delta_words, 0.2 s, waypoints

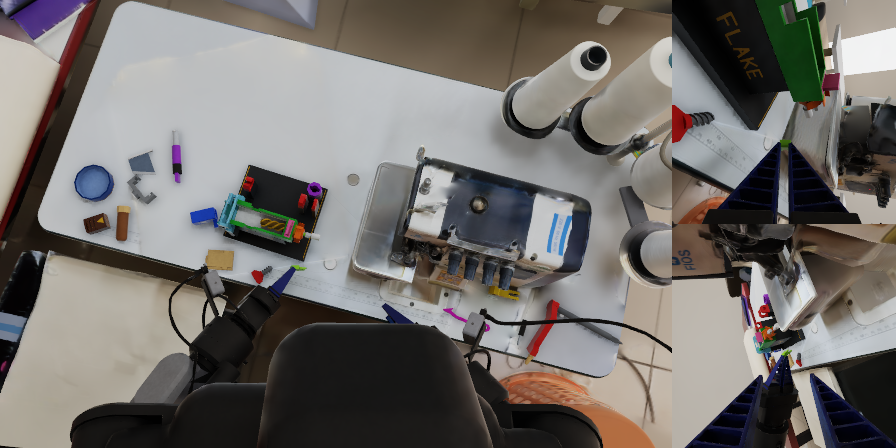R 94 1022 29, -57 41 72, 20 91 -36, 49. L -87 1089 109, 53 39 76, 40 -90 18, 10. Camera 1159, 0 98 18, 100 0 0

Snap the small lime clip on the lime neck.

R right 0 open 1 L left 2 up 5 away 3 tipaway 7 cw 4 tipleft 5 close 10
